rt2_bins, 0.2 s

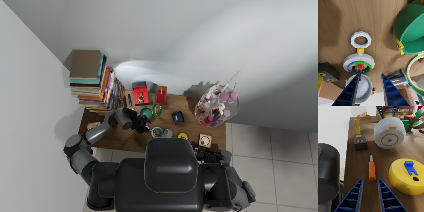R 162 -173 17, 27 90 -34, 96 -29 0, 25. L 312 64 82, 2 -48 -88, 98 -16 11, 39. Camera 70 10 1239, 32 -1 -95, 1 -100 1

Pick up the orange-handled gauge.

0 128 128 129 128 127 128 190 128 128 128 128 128 128 155
